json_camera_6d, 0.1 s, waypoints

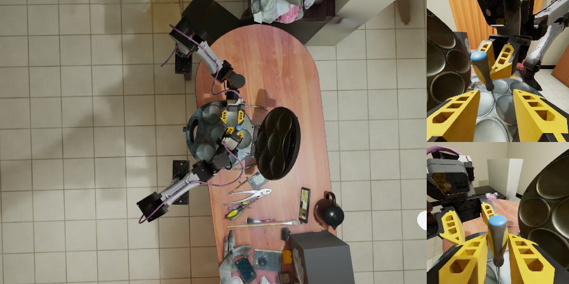R 97 -46 1771, 52 -81 28, 84 54 -1, 25. L 80 -90 1791, -3 99 10, -100 -3 -7, 47. Camera 1990, 3 -1 -100
{"right": {"position": [0.097, -0.046, 1.771], "rotation": [0.145, -0.242, -0.959, 0.842, 0.539, -0.009], "gripper": 0.025}, "left": {"position": [0.080, -0.090, 1.791], "rotation": [0.064, 0.098, -0.993, -0.997, -0.025, -0.067], "gripper": 0.047}}

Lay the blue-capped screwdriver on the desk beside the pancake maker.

{"right": {"position": [0.086, -0.056, 1.745], "rotation": [0.114, -0.186, -0.976, 0.872, 0.489, 0.008], "gripper": 0.000}, "left": {"position": [0.087, -0.077, 1.799], "rotation": [0.047, 0.087, -0.995, -0.999, 0.009, -0.046], "gripper": 0.047}}
